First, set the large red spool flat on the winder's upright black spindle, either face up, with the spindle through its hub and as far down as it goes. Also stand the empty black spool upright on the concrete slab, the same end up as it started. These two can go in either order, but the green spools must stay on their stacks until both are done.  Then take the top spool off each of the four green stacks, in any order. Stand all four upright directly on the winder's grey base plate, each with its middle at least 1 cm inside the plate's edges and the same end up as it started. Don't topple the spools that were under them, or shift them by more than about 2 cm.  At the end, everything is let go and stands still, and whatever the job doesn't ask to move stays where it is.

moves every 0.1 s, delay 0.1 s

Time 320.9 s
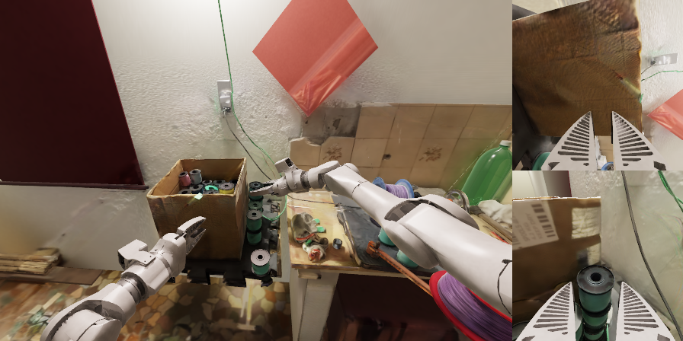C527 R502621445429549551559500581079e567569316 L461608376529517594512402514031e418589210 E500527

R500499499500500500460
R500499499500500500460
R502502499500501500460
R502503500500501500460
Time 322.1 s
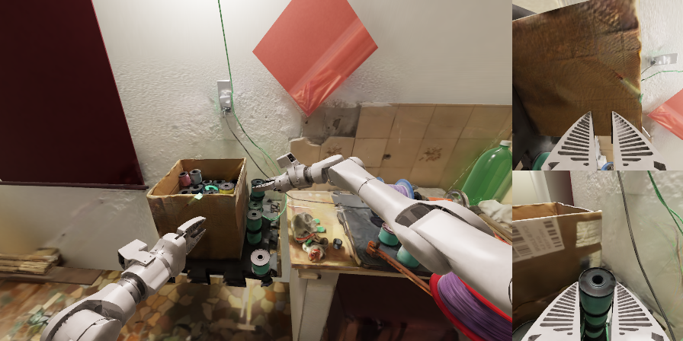C527 R504615443429549551558500581057e572571315 L461608377529517594512402514031e418589210 E500527

R504494497
R501496499
R499497500
R499497500
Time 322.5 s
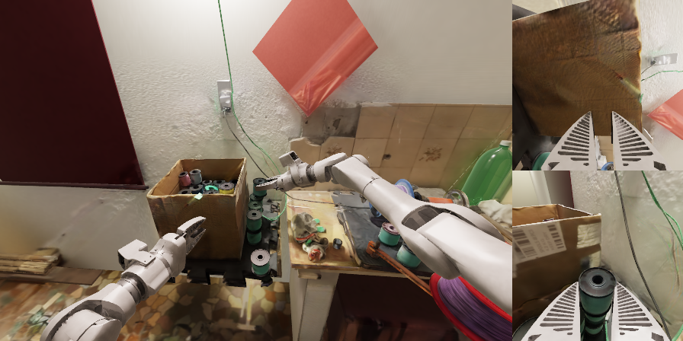C527 R506614442430550551559500581057e574572314 L461608377529517594512402514031e418589210 E500527

R499496500
R499496500
hold
hold
hold
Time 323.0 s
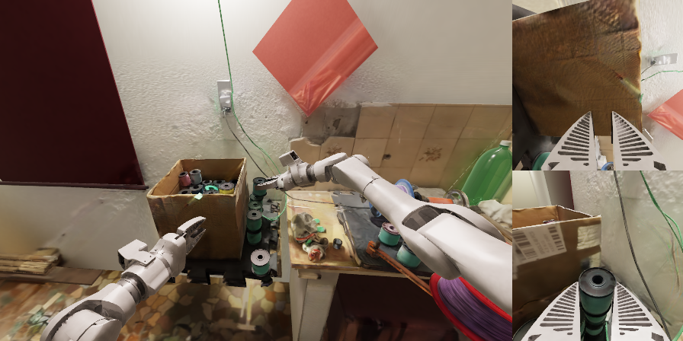C527 R506613442429549551559500581057e575572313 L461608377529517594512402514031e418589210 E500527

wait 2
R508500497500504500505
R515500495500507500500
R525505489500510500500
R531505486500513500500
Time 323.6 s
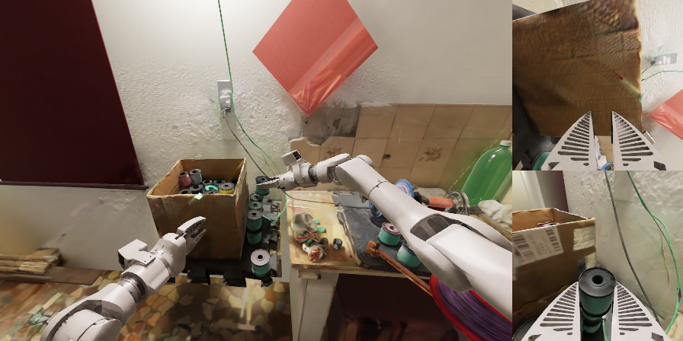C527 R510611442433548557565500576057e578576309 L461608377529517594512402514031e418589210 E500527

R533509482499514499500
R532510482498514499500
R531509482498514500500
R530508483499514500500
